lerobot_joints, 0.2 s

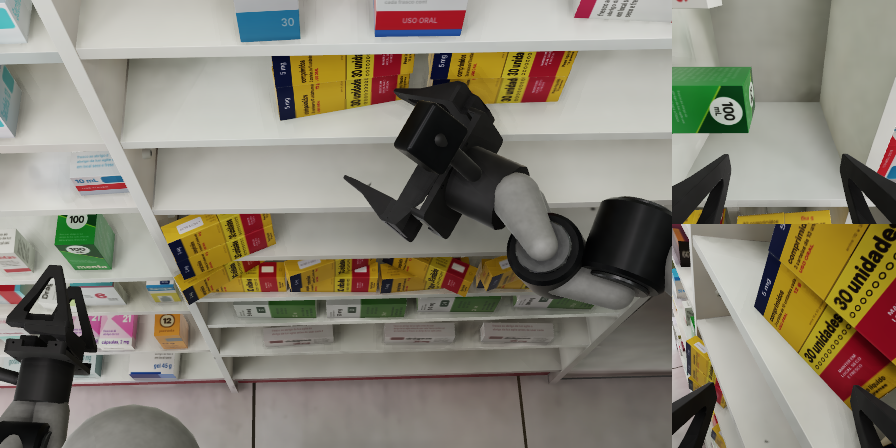R joints -23 61 -62 -135 19 9 9, 383 17 151, 60 73 -31, 80 -53 29, 87. L joints 40 38 16 -92 112 20 -42, 341 369 -89, 100 -9 1, -1 1 100, 70. Camera 16 70 810, 40 -1 -92, -3 -100 0
{"right_j1.pos": -23.3, "right_j2.pos": 60.8, "right_j3.pos": -62.0, "right_j4.pos": -134.5, "right_j5.pos": 18.9, "right_j6.pos": 9.0, "right_j7.pos": 8.8, "right_grip.pos": 97, "left_j1.pos": 40.0, "left_j2.pos": 38.1, "left_j3.pos": 16.0, "left_j4.pos": -91.8, "left_j5.pos": 112.2, "left_j6.pos": 20.1, "left_j7.pos": -42.1, "left_grip.pos": 77}

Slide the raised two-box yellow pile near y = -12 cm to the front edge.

{"right_j1.pos": -22.2, "right_j2.pos": 64.1, "right_j3.pos": -65.5, "right_j4.pos": -137.8, "right_j5.pos": 15.9, "right_j6.pos": 7.5, "right_j7.pos": 11.5, "right_grip.pos": 98, "left_j1.pos": 40.0, "left_j2.pos": 38.1, "left_j3.pos": 16.0, "left_j4.pos": -91.8, "left_j5.pos": 112.2, "left_j6.pos": 20.1, "left_j7.pos": -42.1, "left_grip.pos": 77}
